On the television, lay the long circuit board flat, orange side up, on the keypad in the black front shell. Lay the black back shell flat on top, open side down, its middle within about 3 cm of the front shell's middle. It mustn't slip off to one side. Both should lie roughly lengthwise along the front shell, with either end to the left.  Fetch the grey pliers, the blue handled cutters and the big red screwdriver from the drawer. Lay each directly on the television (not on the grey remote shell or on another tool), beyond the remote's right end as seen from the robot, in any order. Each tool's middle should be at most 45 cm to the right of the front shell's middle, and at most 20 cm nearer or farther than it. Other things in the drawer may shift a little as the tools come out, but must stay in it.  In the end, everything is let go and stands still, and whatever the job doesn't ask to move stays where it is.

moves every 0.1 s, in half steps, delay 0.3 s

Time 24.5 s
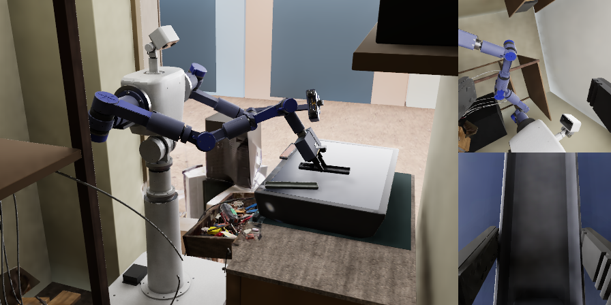C521 R592670662556582487466509406047e475636637 L594627767473457414491412547071e528665837

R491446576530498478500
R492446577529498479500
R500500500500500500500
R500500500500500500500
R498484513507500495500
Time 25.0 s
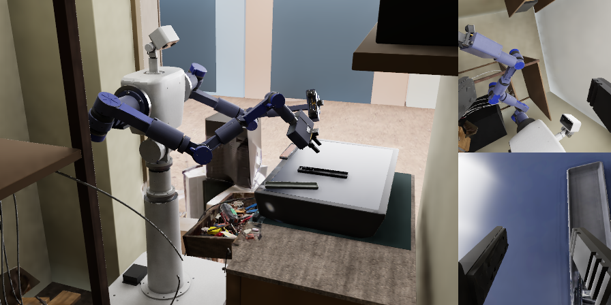C521 R590655681571570508472539412039e472646638 L594627767473457414491412547071e528665837

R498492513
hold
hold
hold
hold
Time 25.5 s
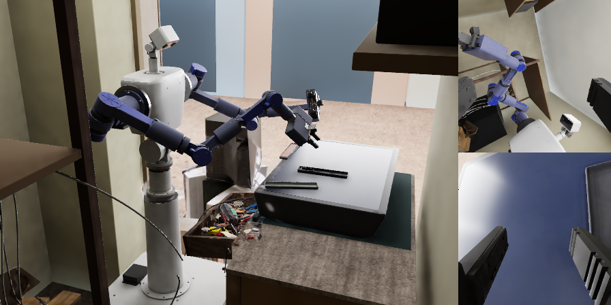C521 R590653684572569511473542414039e471647639 L594627767473457414491412547071e528665837

R498506494496500501524
R497514491491502505524
R495520487488502509513
R496520484486500509500
R496522482486500509500
R495518485490502508500
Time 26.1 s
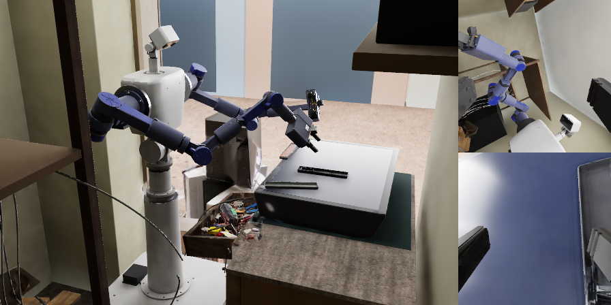C521 R589655681570571508471538412063e472646639 L594627767473457414491412547071e528665837

R495518487490502508500
R495518487488500509500
R495516487488500509500
R498514488490502508500
R498514490491502505500
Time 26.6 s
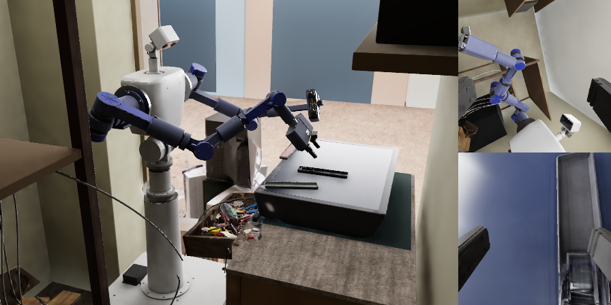C521 R588661677564577499468526409063e473643640 L594627767473457414491412547071e528665837

R497510492493500505500
R497510492493500505500
R497510492493500505500
R497510492493500505500
R497508492495500504500
